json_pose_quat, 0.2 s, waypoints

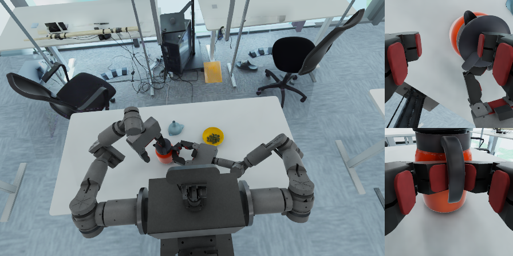R 437 116 105, 42 87 -26, 90 -43 0, 1. L 402 218 189, 5 -5 -100, 66 -75 7, 106. Camera -165 2 1395, 51 -2 -86, -7 -100 -2
{"right": {"position": [0.437, 0.116, 0.105], "rotation": [0.325, -0.670, -0.424, -0.516], "gripper": 0.001}, "left": {"position": [0.402, 0.218, 0.189], "rotation": [0.030, 0.935, 0.354, 0.013], "gripper": 0.106}}

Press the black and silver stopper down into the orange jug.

{"right": {"position": [0.438, 0.116, 0.105], "gripper": 0.000}, "left": {"position": [0.402, 0.218, 0.185], "rotation": [0.030, 0.935, 0.354, 0.014]}}
